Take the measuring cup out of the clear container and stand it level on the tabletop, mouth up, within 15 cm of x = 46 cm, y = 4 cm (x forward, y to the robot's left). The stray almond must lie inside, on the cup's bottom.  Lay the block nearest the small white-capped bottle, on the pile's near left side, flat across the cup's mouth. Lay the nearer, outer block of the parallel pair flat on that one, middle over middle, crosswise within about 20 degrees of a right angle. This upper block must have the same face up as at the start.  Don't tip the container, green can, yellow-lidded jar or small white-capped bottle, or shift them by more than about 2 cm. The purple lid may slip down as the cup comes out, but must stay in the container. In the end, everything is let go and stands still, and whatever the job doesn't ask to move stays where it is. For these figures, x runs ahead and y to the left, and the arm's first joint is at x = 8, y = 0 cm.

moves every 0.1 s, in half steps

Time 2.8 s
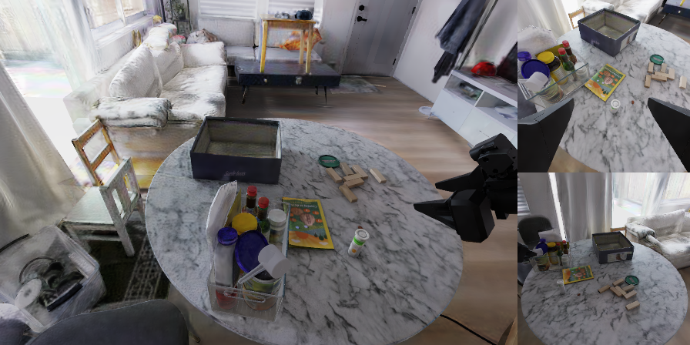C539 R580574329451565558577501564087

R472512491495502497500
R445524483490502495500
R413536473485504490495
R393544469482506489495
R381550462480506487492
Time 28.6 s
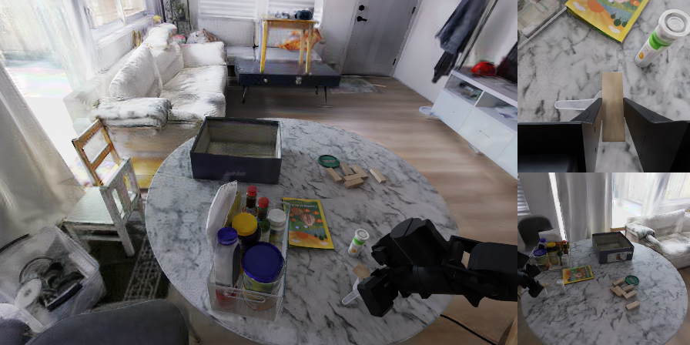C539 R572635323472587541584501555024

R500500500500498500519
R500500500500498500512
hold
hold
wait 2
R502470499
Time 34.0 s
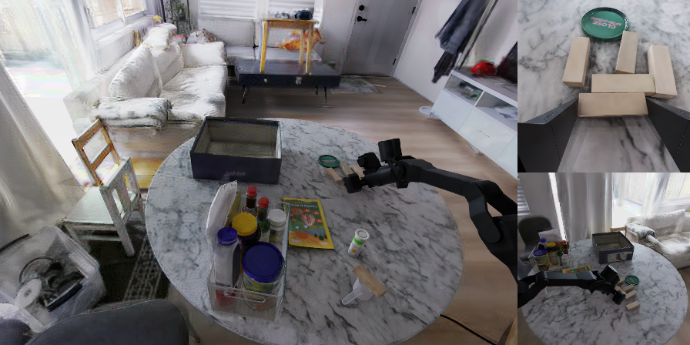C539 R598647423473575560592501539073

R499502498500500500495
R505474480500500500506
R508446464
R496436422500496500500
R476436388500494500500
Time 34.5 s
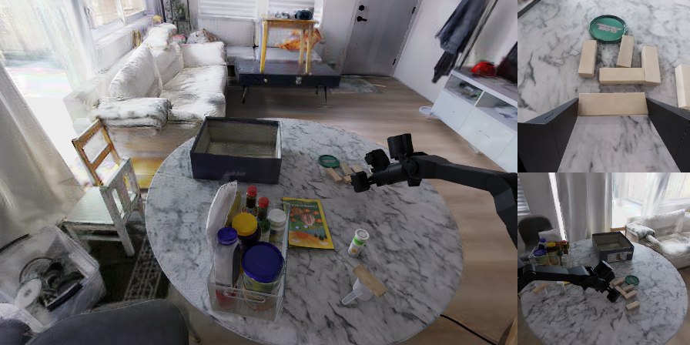C539 R599639415473576560592502539073

R464448369500492500500
R461450368500492500500
R466448370500494500500
R466448370500494500500
R464452369500494500500
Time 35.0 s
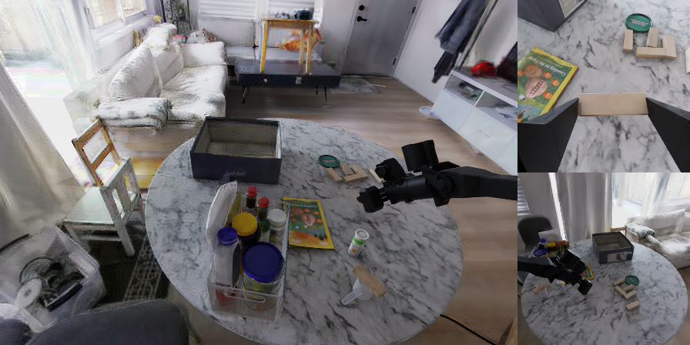C539 R588624379469576557589502546073

R463454367500492500500
R463462365500492500500
R464470363500494500500
R464490363500494500500
R464504361501494502500
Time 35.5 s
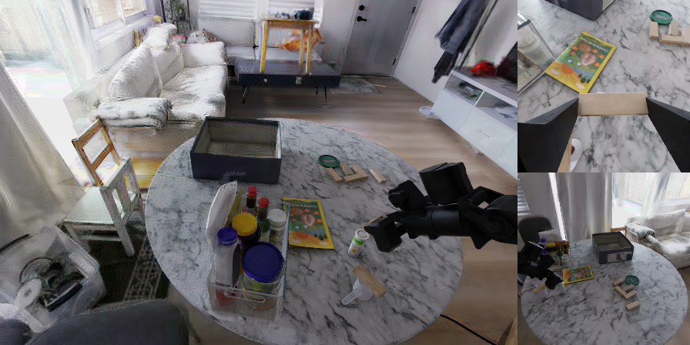C539 R579616345465576555586501552073

R462526363500492500500
R463540367500492500500
R475548414
R490558457
R500534492
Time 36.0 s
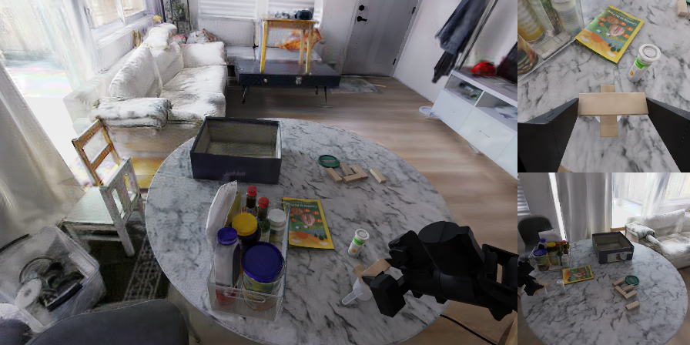C539 R573627323463576554583501555073

R499510498
hold
hold
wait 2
R498512501501500504500
R498530501
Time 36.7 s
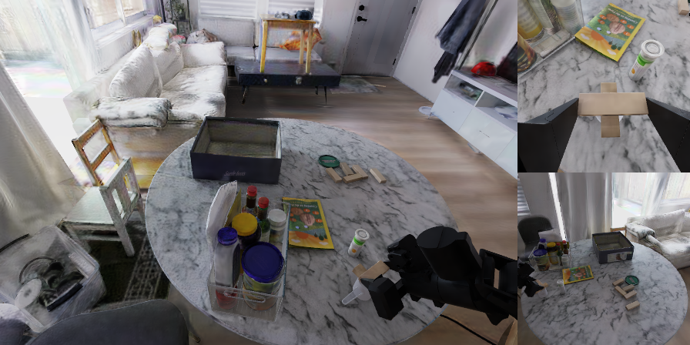C539 R573629323463575555583501555073

R499528498
R499512498
R500502500502500499514
R500502500502500499513
R500502500500498500508
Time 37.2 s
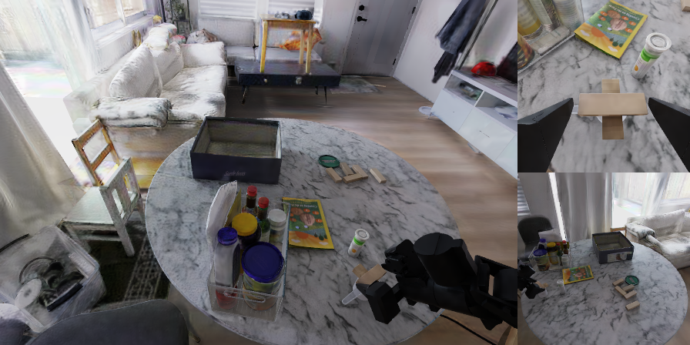C539 R572631323462574555583502555087

hold
hold
hold
hold
R507460490
